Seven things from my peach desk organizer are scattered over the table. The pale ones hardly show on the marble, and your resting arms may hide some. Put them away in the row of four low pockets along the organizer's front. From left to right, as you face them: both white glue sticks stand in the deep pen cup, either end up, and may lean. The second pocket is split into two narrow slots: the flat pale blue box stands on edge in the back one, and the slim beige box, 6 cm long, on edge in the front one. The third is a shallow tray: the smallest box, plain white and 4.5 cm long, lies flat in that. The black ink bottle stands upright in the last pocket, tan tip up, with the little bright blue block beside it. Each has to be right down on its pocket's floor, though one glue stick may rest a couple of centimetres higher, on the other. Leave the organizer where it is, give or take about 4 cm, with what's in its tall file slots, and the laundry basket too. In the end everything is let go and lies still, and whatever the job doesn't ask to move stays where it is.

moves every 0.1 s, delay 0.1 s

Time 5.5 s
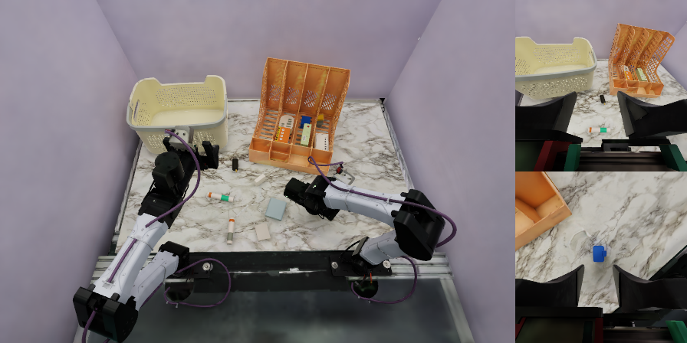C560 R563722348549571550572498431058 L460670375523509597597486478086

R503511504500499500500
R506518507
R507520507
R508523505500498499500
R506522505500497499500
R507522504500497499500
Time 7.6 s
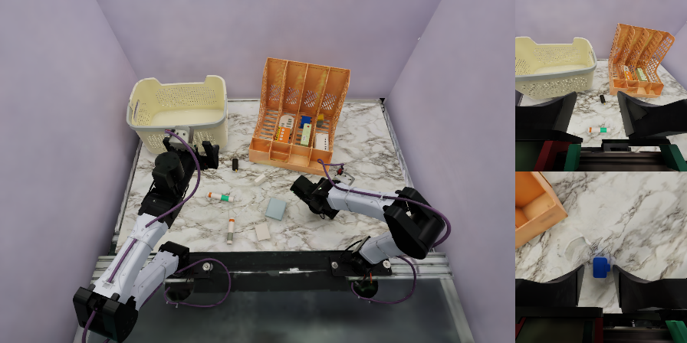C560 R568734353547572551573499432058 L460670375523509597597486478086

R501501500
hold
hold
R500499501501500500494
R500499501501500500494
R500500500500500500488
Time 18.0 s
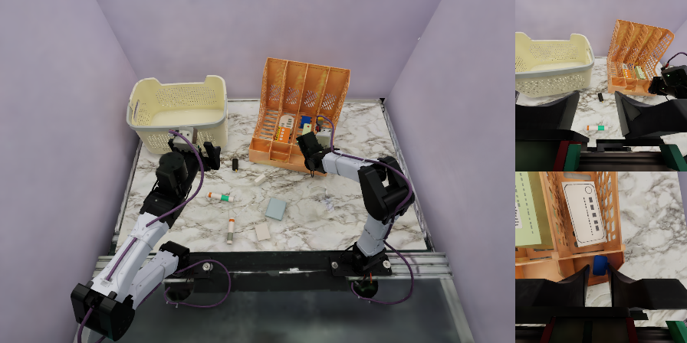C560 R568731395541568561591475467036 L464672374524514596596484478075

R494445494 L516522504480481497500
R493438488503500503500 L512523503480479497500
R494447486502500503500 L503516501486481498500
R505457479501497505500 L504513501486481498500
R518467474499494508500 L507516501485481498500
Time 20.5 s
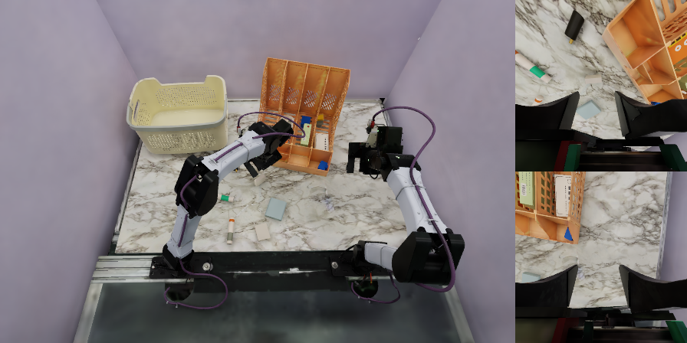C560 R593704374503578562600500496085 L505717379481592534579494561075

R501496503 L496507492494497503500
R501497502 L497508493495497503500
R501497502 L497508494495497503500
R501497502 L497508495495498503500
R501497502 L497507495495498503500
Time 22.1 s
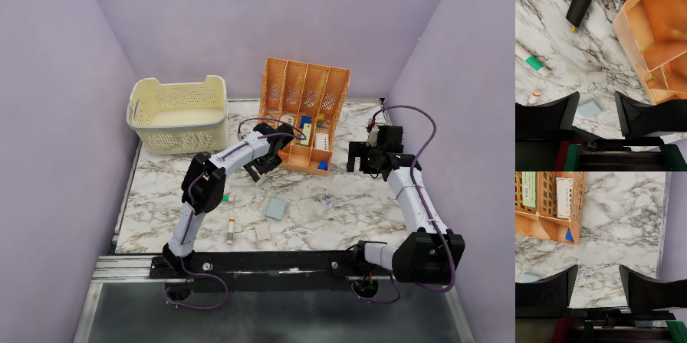C560 R593703375503578563600500496085 L505723377478594524575501566075

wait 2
L497510504
L494517506
L493523507
L492523508
L494520510
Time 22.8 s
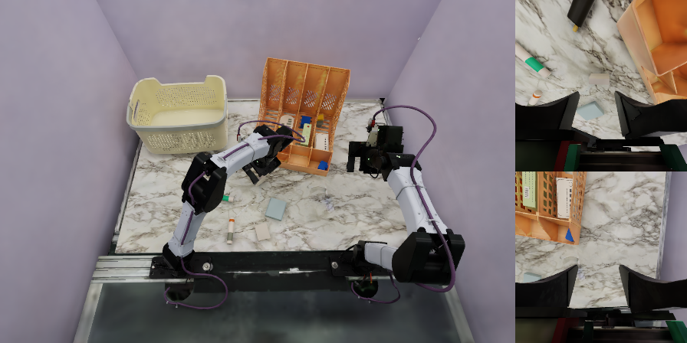C560 R593703375503578563600500496085 L504726376476594523575503566075

L496518510
L496517509
L496516508
L496516507
L496514506
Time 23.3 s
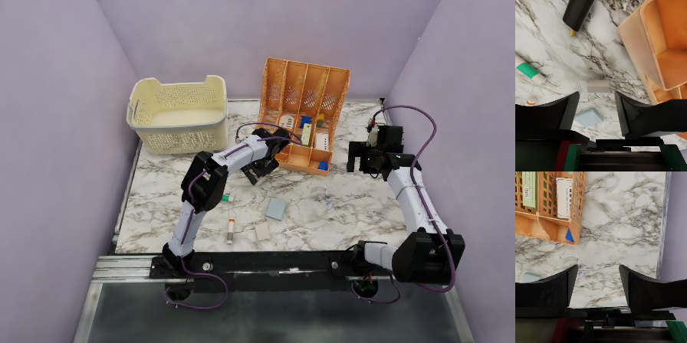C560 R593703375503578563600500496085 L503731378477594523575502567075

L495513506
L495512505
L495510505
L496509504
L496507504
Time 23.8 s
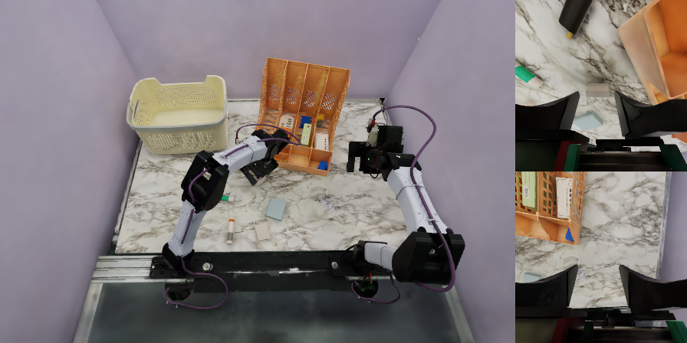C560 R593703375503578563600500496085 L503733379477594524575501567075

L496507503
L496506503
L496506503
L496505502
L497504502
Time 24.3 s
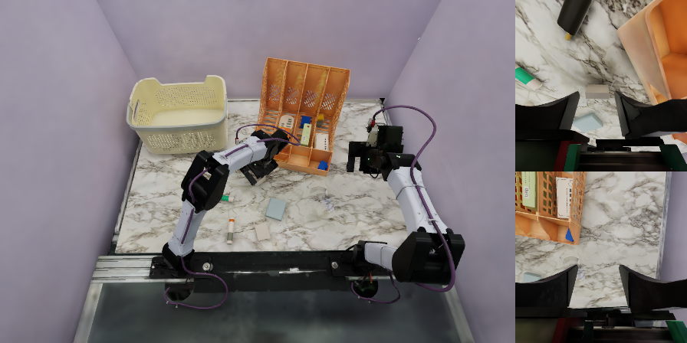C560 R593703375503578563600500496085 L502734379477594524575501566075

L499502501
hold
hold
hold
hold
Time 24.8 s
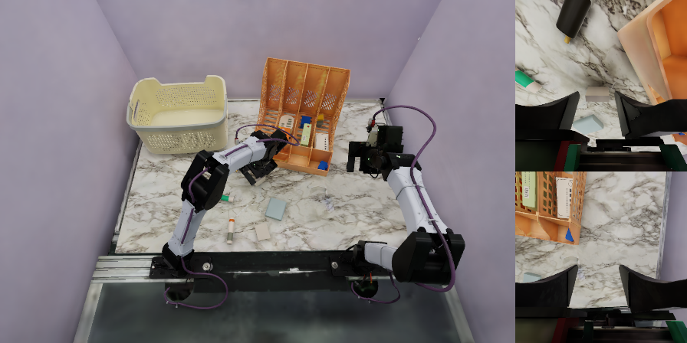C560 R593703375503578563600500496085 L502735379477594524575501566075

hold
L500500500500500500494
L500500499500500500494
L500500499500500500488
L500500499500500500488
L500499500500500500488
L500499500500500500488
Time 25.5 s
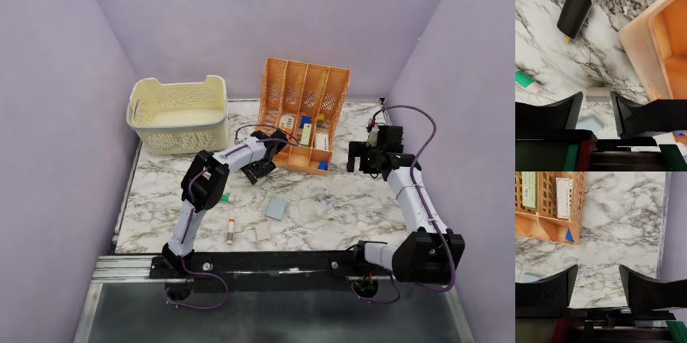C560 R593703375503578563600500496085 L502735379477594524575502566060

L500499500500500500488
L500499500500500500488
L501499500500500500490
L501499500500500500493
L501499501500500500494
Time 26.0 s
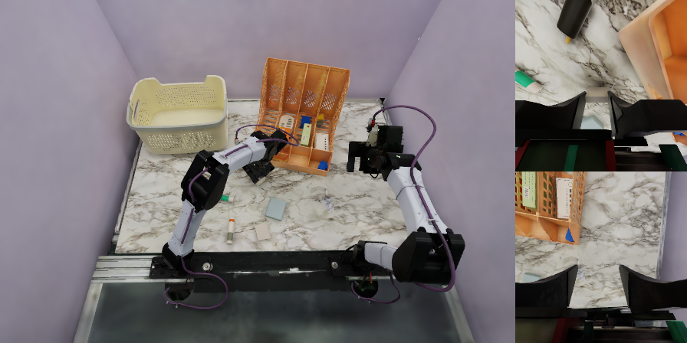C560 R593703375503578563600500496085 L502735379477594524575502566045

L501499501500500499494
L502487501501500499504
L502474501
L508466502505505501500
L513459503509508502500
L518468502514513503500
L523475500518517504500
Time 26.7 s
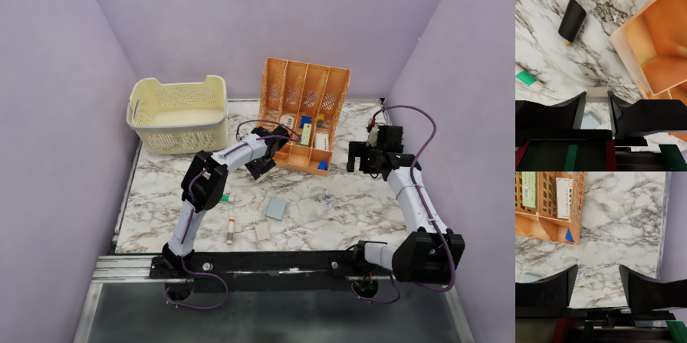C560 R593703375503578563600500496085 L503730381476593529577500564045

L528476503521520504500
L529474507524520503500
L531472512526520502500
L530471514527520501500
L531470515527520501500
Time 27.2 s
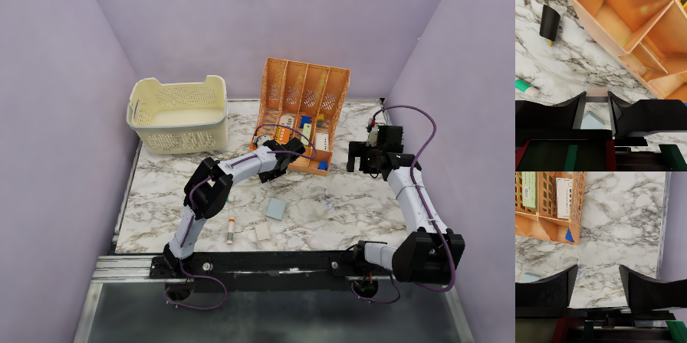C560 R593703375503578563600500496085 L512729379478584550590498543045

L533469516528520500500
L535467516528520499500
L536466515528520499500
L538464515528520499500
L539462516529520498500
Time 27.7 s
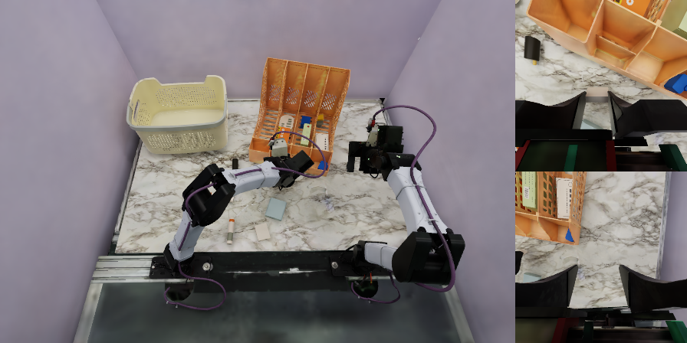C560 R593703375503578563600500496085 L521728381490568573598497517045

L539461515529520498500
L537460514528519497500
L532458513523515495500
L530457511521513494500
L527458510519511493500
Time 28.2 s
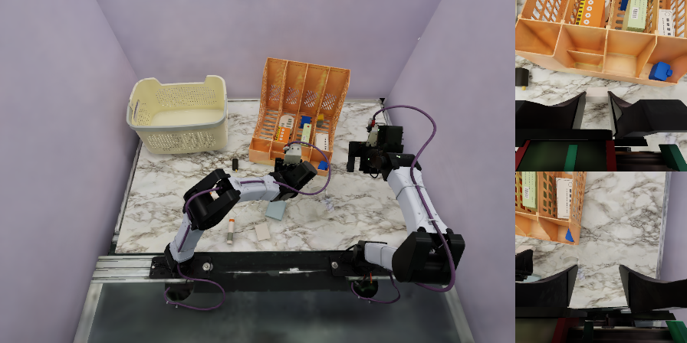C560 R593703375503578563600500496085 L530726384505550586600502493045

L524462507517510494500
L522465504515509494500
L521467503513508494500
L520470502513508494500
L519473502512508494500
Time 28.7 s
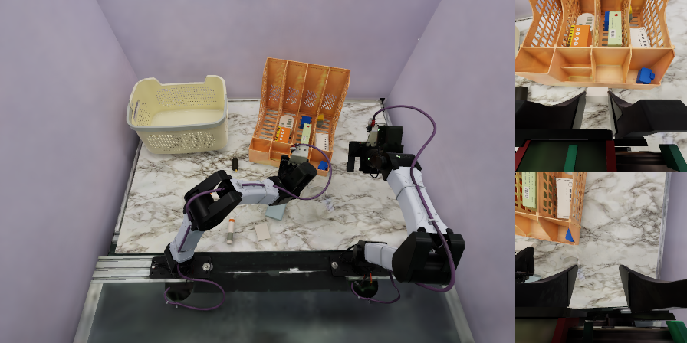C560 R593703375503578563600500496085 L535722386515538591598504483045

L517476501511507494500
L515478500508506494500
L514481499506505494500
L512484498505504494500
L511486498504504494500
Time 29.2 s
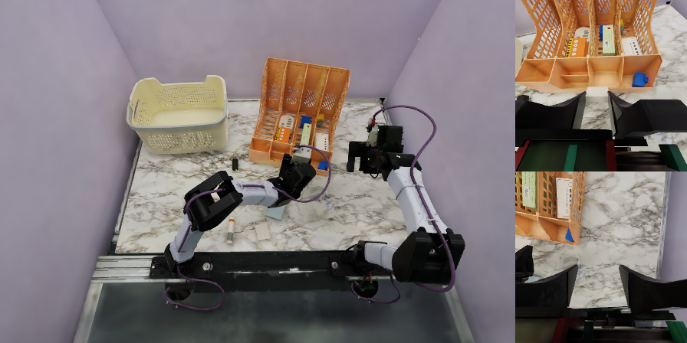C560 R593703375503578563600500496085 L537719387519532593598505479045

L511487497503503494500
L510488497503503495500
L508489498502503496500
L505491500501502497500
L502494500
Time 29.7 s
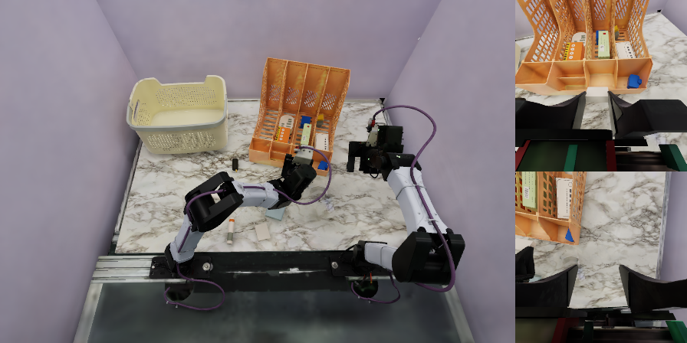C560 R593703375503578563600500496085 L539717387521528594597503477045

L500495501
L500495501
L499495501
L499495501
L499496501
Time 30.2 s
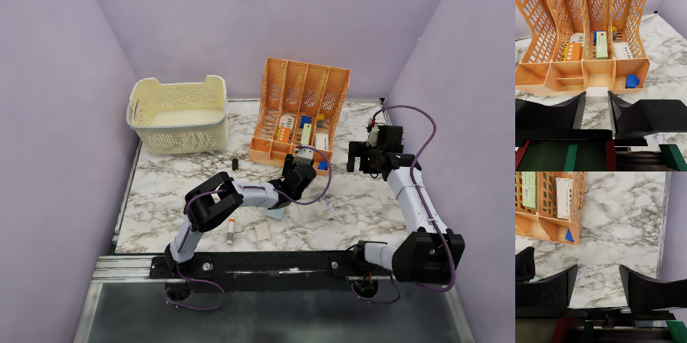C560 R593703375503578563600500496085 L540716386523528593597502475045

L499498500
hold
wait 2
L502500512
L504498523500499500500
L506498523
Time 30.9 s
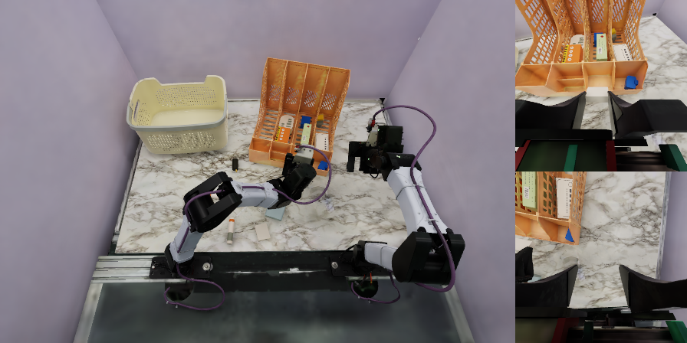C560 R593703375503578563600500496085 L541715387524528593597501475045

L506503528
L505517525498499503500
L506526523497500505500
L505526521497500506500
L503521516498500505500
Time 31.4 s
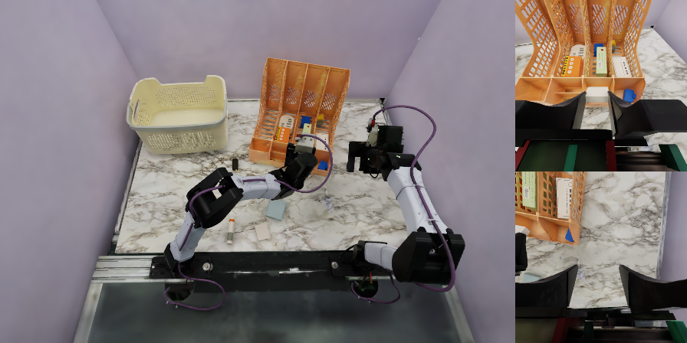C560 R593703375503578563600500496085 L543711395523525594597498477045

L503520513499500504500
L502521511499500504500
L503523511499500504500
L503523512499500503500
L503522513
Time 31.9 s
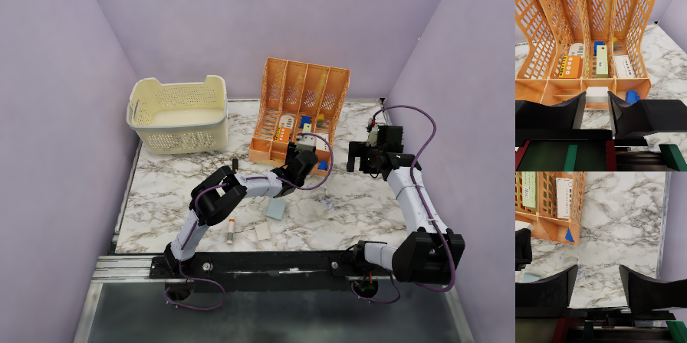C560 R593703375503578563600500496085 L543714398522527594597500477045

L503519512
L503516510
L503512509
L503510508
L503509508
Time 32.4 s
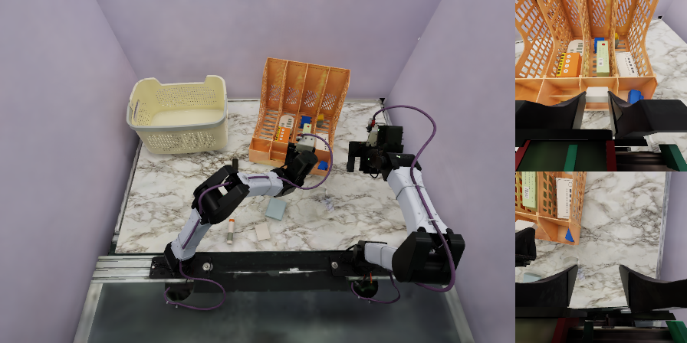C560 R593703375503578563600500496085 L543717399522528593597501477045

L503509508
L502509507
L501506505
L501502502
L501497501
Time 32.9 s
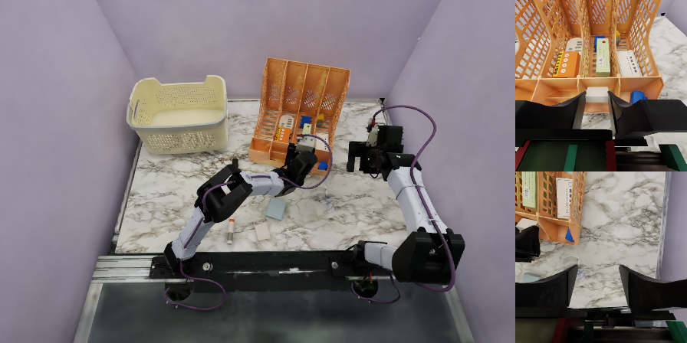C560 R593703375503578563600500496085 L543721401522529593597502477045

L501496500
L501498499
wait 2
L502499498
L503500495
L503500496
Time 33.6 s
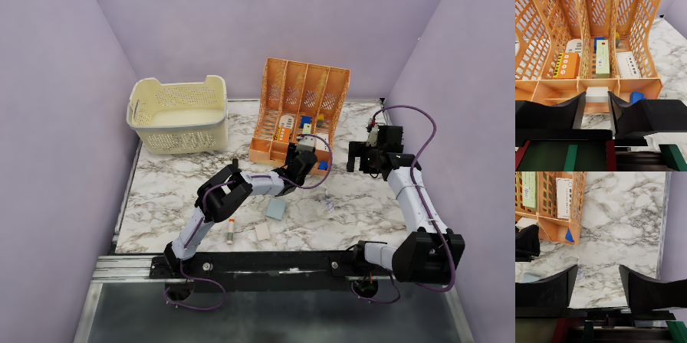C560 R593703375503578563600500496085 L544720401522528594597501477045

L502501496
L501501497
L501501497
L501505497
L501509497
L501509497
L500512497
L500514497
L500516497
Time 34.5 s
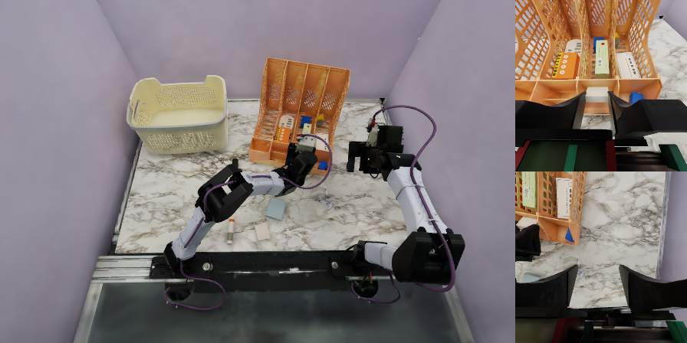C560 R593703375503578563600500496085 L544720401522527594597501477045

L499515496
L499516496
L498516496
L498516496
L497515495
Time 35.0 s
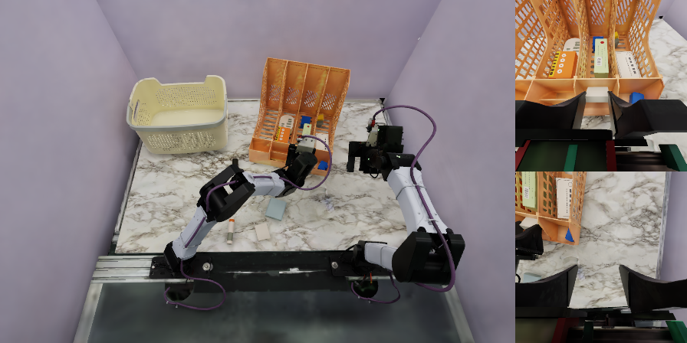C560 R593703375503578563600500496085 L545722402522526594597500477045

L497514495
L497512495
L497513495
L496513495499499502514
L496513495499499502507
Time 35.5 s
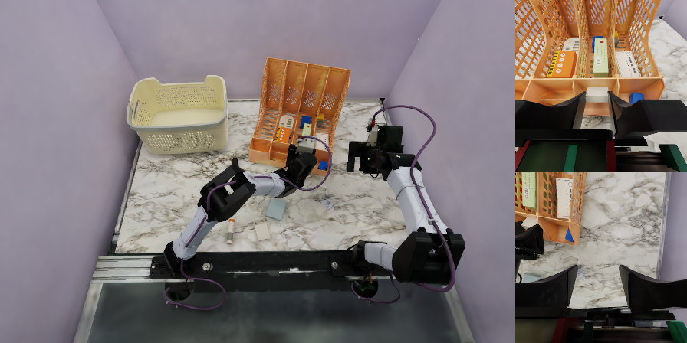C560 R593703375503578563600500496085 L545723402522526594597500477046

L497511495499499502506
L498507496
L499503498
L498501499
hold
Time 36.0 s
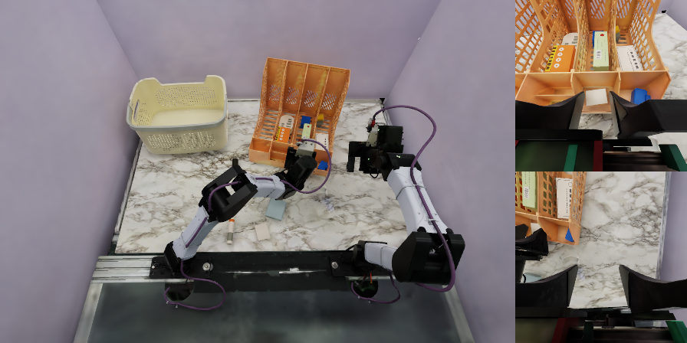C560 R593703375503578563600500496085 L544726400522527594597501477053

hold
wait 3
R490502495499494498500 L500489499
R480504489497489497500 L499479498
R469507483495483494500 L493469490
R463507478494479492500 L487458482
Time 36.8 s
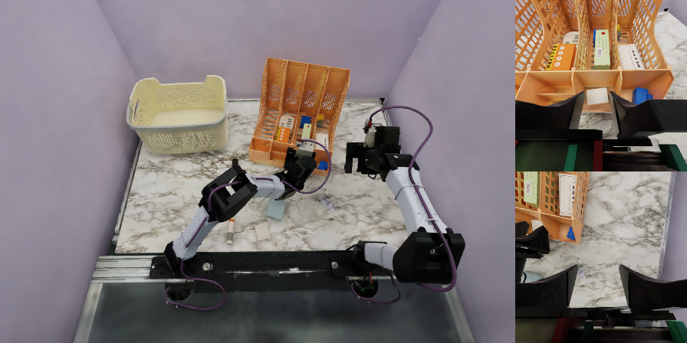C560 R591704374502578562600500498085 L544726400521528594597502478053

R473505480495483493500 L488455482
R479505479495485493500 L479455484500499498500
R482505480495486493500 L470463488
R478506478494484492500 L458474487497499501500
R475506477494483492500 L454475488497499501500
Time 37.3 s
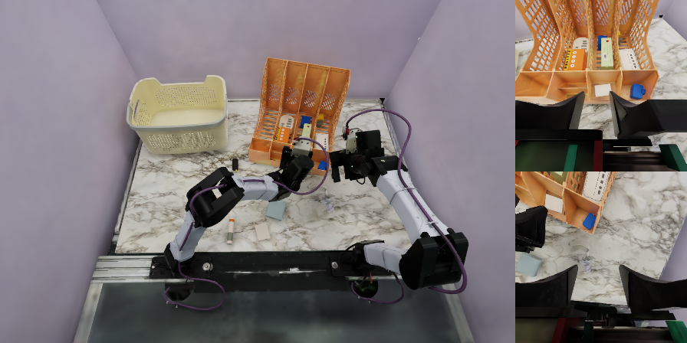C560 R579706370493581558598494519085 L539716394521528594597501477053

R477506478494484492500 L453472492
R480507478494484491500 L453472494498499498500
R486506482495488493500 L465478495
R486505482495488492500 L467480494497501499500
R485505482494487492500 L465482493497501500500
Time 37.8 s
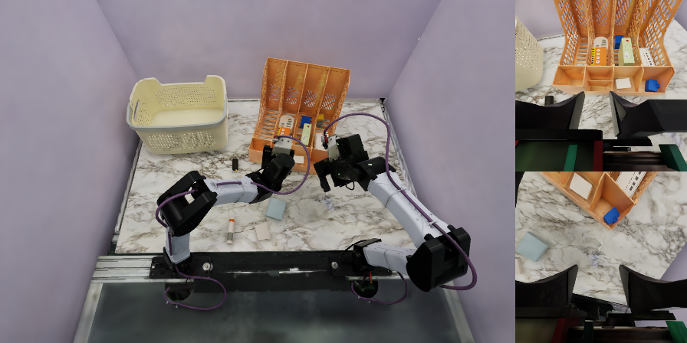C560 R568708364487584552591489540085 L521709390518530594598502481053

R481505480494485491500 L458484490496501501500
R486503484494488493500 L464484493497501500500
R486501486495488493500 L465482493497502499500
R485499487496487493500 L465485492496502500500
R479498486496485493500 L458487489495502501500
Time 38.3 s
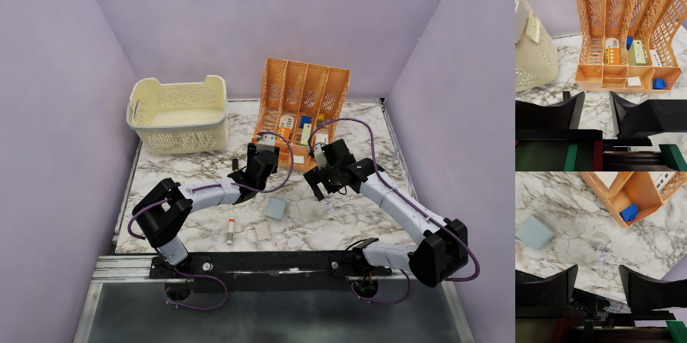C560 R561711358486589544583487554085 L507703387516532593598501483053

R482495489498487494500 L466488491496502501500
R483494490498488494500 L466487490497502501500
R482495489498487494500 L464489489496503502500
R479496488497485493500 L457491487495503503500
R483496490497487494500 L464491490496503503500
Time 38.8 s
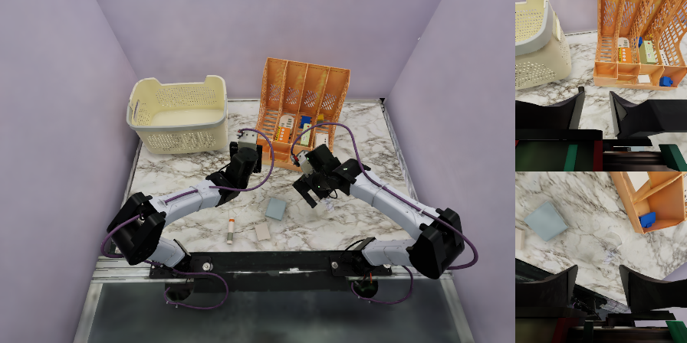C560 R552713353484591538572485568085 L493698385515534593599499485053

R484496490497487494500 L466490490496503503500
R483495489497487494500 L467493488495504504500
R478495487497485494500 L459495486494504504500
R483495489498487494500 L466495488495504503500
R484496489497487494500 L467493487495504503500
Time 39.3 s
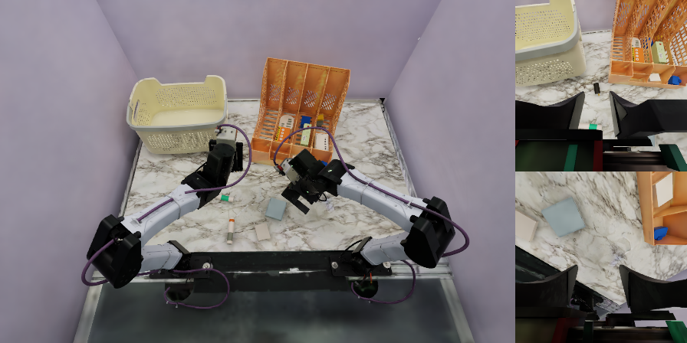C560 R544715348483594531559484579085 L477693382512536593599498487053

R483496488497487494500 L468495487494505503500
R479496487497485493500 L461496485494504504500
R483496489497487494500 L468495487495504503500
R484496488497487494500 L471493486495505503500
R484496488497486494500 L472493486494506503500
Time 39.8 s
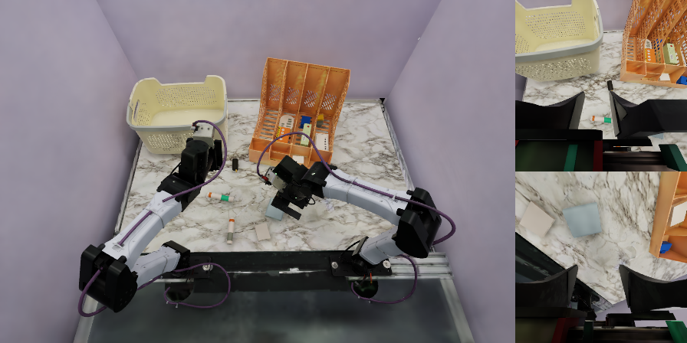C560 R536716344484596525546485587085 L463688379510538592599498490053

R479496486496484493500 L465489485494505503500
R483496487496486494500 L473484487497506502500
R478497484495483493500 L479482489499507501500
R473498480494480492500 L483485490499508501500
R477497482494483494500 L489490492499507500500
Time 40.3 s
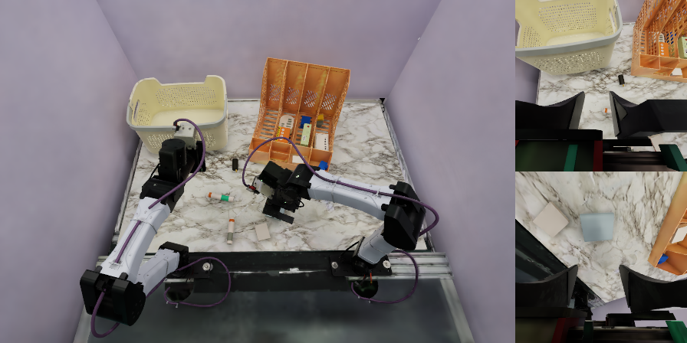C560 R528717341487597520531485594085 L449687376508543590600500492053

R475499480493481493500 L496489494500507500500
R476499478492479492500 L506487496501507500500
R480496482493483493500 L506487498502506500500
R475498478493480492500 L504486499502505500500
R478498476492479491500 L504485499503504500500
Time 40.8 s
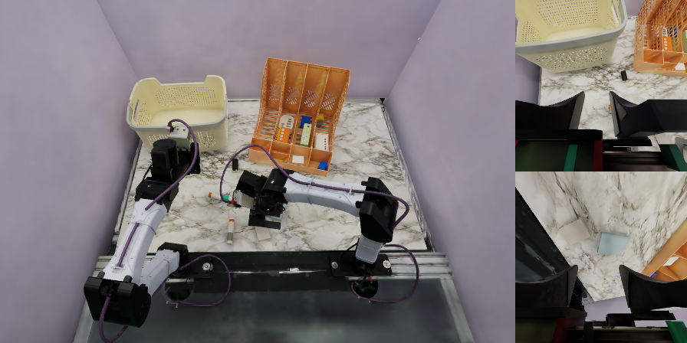C560 R516719336490599514511488599085 L446688374509546588599499490053

R481496481493482492500 L503486500503503500500
R482497479493482492500 L501491500
R488497481493484492500 L500497499
R487496482493485493500
R490496483493486494500
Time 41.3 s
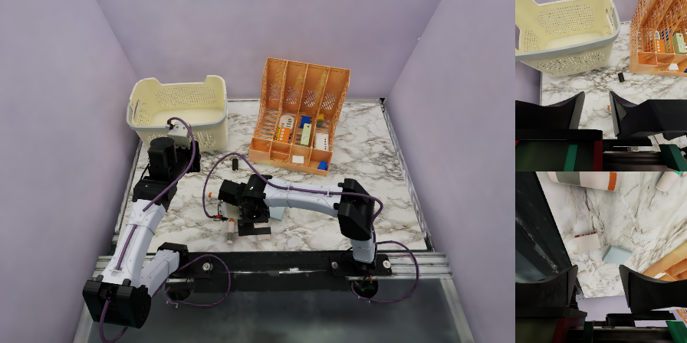C560 R506721331495600507490493599085 L448684374513544589599500486053

R495499485494489494500
R499500487495491494500
R500502489495493495500
R500502489495493496500
R500502490495494496500
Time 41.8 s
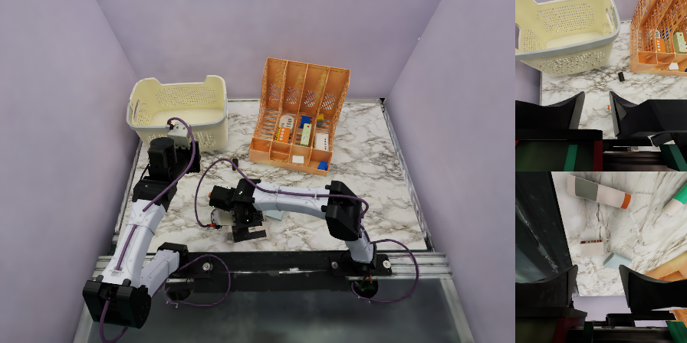C560 R502723328499600504481496598085 L447684374513544589599500486053

R499501490496494497500
R498501490496494497500
R499498491496495498500
R499496492497495498500
R500494493497496499500
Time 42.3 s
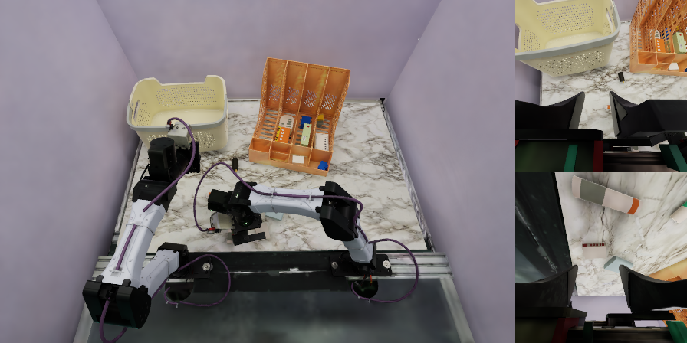C560 R502726327501600502478498597085 L447684374513544589599500486053

R500494494497497499500
R500494494497497499500
R500494494497497499500
R501495494497497499500
R503497494498498498500
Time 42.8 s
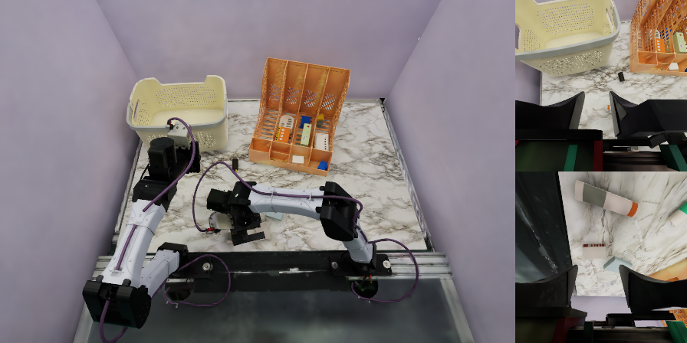C560 R501725327500600501476499597085 L447684374513544589599500486053

R504499496498499498500
R503500498
hold
hold
hold
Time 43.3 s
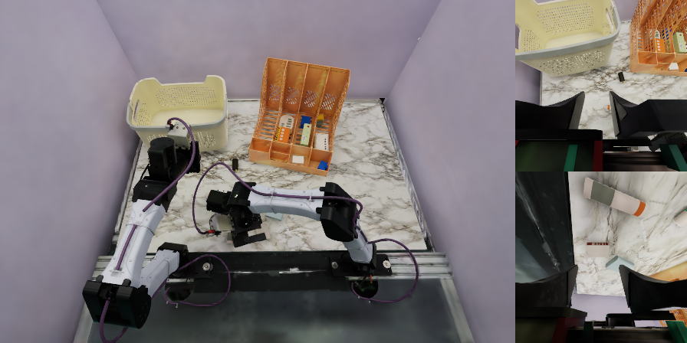C560 R502724325502600499474501597085 L447684374513544589599500486053

hold
R498512500
R497523498
R497524498
R498529497500500500500
R497527496
R496525496
R496523496
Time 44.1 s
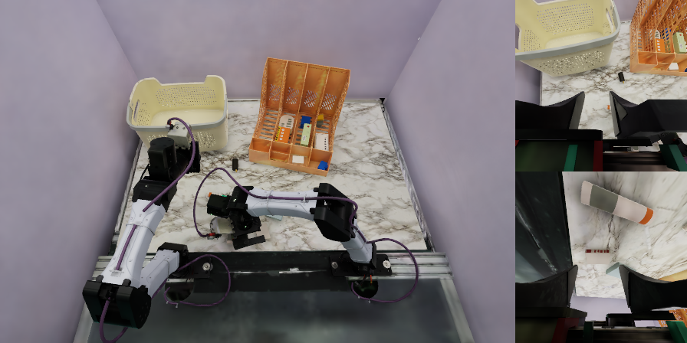C560 R501731325503600499474502597085 L447684374513544589599500486053

R497520497
R498518498
R499517498
R500517498
R501515498
